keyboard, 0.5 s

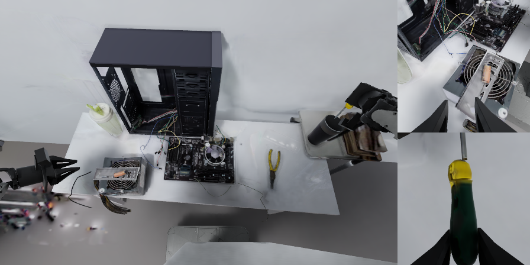R 538 512 403, 43 53 73, -85 -4 52, 27. L -421 650 198, 70 57 43, 52 1 -85, 28. Base. Head 0 64. Camera 864, 0 89 45, 100 0 0

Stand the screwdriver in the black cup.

R> d19 f40 s6 i1 e1 l1 x27
